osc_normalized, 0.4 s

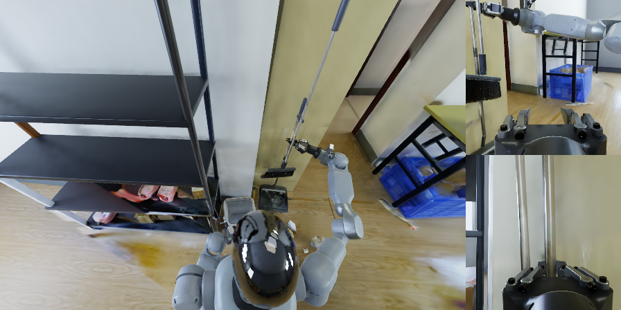R 696 -289 743, 49 86 12, 87 -50 1, 14. L 322 -115 493, 44 -89 -14, -89 -45 -1, 49. Camera -49 64 1491, 65 -2 -76, -3 -100 -1

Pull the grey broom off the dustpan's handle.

[-0.224, -0.036, 0.028, -0.010, 0.000, 0.032, 1.00, 0.090, -0.135, 0.239, -0.114, -0.069, -0.011, 0.00]
